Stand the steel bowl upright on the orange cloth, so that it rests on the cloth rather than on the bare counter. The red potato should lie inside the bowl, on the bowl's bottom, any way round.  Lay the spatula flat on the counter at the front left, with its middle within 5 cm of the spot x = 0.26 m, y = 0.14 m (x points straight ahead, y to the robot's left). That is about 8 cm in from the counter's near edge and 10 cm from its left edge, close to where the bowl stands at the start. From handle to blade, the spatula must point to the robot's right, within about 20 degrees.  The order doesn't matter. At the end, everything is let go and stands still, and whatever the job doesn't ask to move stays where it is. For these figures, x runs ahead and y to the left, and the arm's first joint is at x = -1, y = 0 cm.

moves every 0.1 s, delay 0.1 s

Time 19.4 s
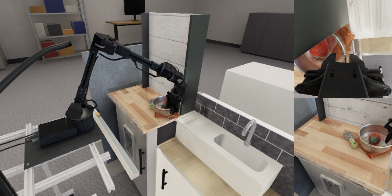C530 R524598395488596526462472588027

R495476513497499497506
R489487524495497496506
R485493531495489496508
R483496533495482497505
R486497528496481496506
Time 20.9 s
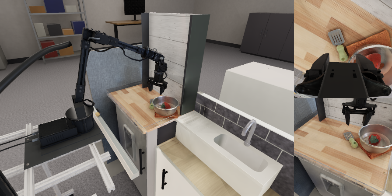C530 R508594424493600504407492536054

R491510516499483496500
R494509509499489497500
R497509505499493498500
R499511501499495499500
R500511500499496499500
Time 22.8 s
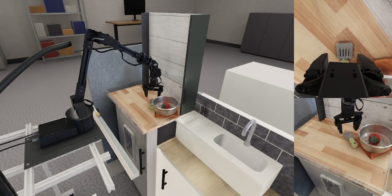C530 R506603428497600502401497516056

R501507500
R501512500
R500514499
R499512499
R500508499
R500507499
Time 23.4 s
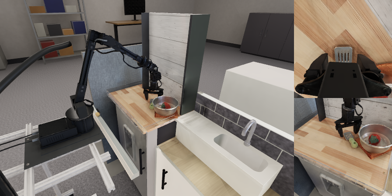C530 R506609428498600502401497516056

R500507499
R500508499
R500508499
R500506499
R499503500
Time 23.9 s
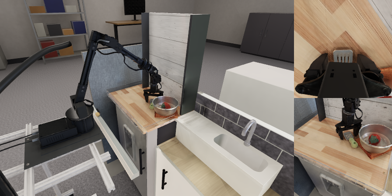C530 R506612428498600502401498516056

hold
hold
hold
R500501500500501500460
R500501500500501500460
R499501499500500501460
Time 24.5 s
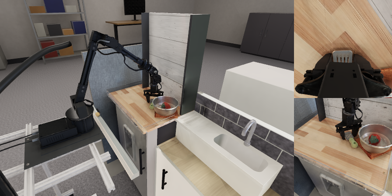C530 R507612428499600502401498516032

R499500499500500501469
R499500499500500500469
R500500500500500500469
R496489501500504500490
R493478501500508500490
R489475504500514500490
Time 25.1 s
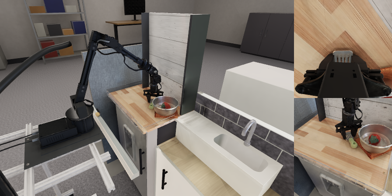C530 R504611427496600501402496522032

R488474509501517498490
R492483506501509498490
R498491503
R501495501
R502495501
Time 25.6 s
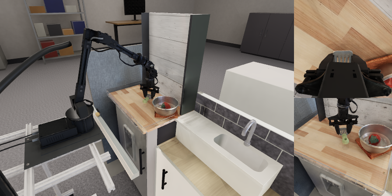C530 R501605430497600502407496536032

R502495501
R502495501
R501496501
R501497501
R501498500
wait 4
R487500504500508500490
R474500509500517500490
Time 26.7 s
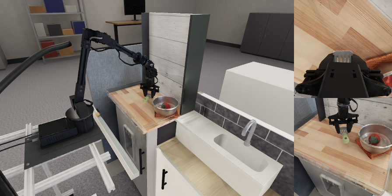C530 R500604430497600502409497542032

R465501512500516500490
R464500514500513499490
R470500511500510500490
R470502512501511500490
R470505511501514499490
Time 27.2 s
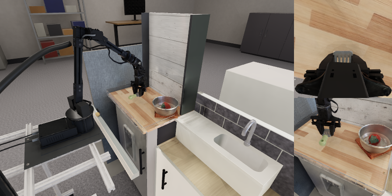C530 R484604436497600502426497567032

R475504508500510499490
R480505507500509500490
R484506506501511500490
R485506505500510500490
R490504503500506500490
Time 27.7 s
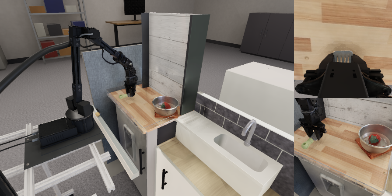C530 R475606440498600502442498581032

R496502501500522500490
R498502500500542500490
R499501500500546500490
R499501499500546500490
R499501500500547500490
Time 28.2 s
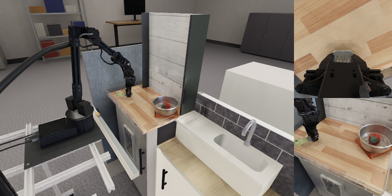C530 R475607442500600502508498600032

R499501500500547500490
R499501499500547500490
R499501499500547500490
R499505499499530501490
R499508499499514501490
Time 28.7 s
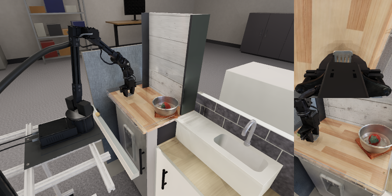C530 R477607442502600501578498563032

R499510499499510501490
R499510499499508501490
R499510499500504500490
R499511499
R498511499
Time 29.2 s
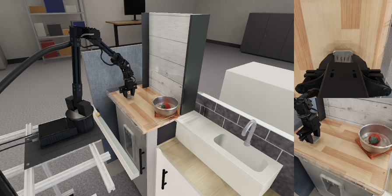C530 R477609441502600502584497554032

R498507499499499501516
R499505499499500501516
R499504499499500501514
R499504499
R499504499
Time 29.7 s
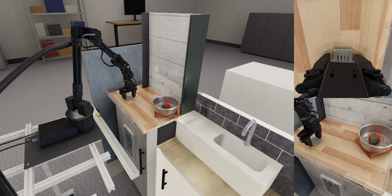C530 R477611441502600501584498554048

R499503499
R499502499
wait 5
R500483500
R500465500
R501449502502500499508
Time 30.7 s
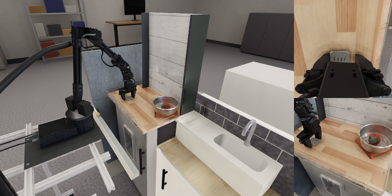C530 R475605439499600496585503553050

R503440505504499498508
R503461505503499498505
R503484504503500498500
R501495501
R500496501
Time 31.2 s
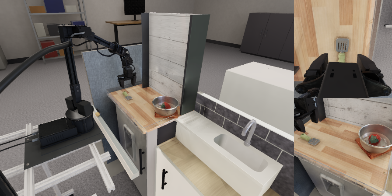C530 R476593440501600499584500554056

R500497500
R501497501
R501498501
R500498501
hold
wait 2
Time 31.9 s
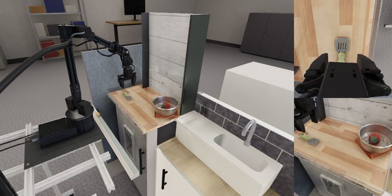C530 R476593441501600499584500554056

hold
hold
hold
hold
hold
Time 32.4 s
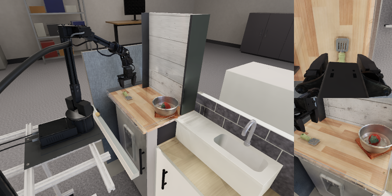C530 R476593441501600499584500554056

hold
hold
hold
hold
hold
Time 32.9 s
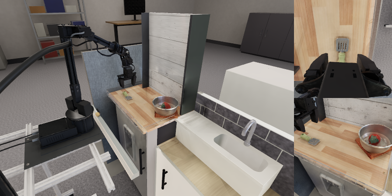C530 R476593441501600499584500554056

done
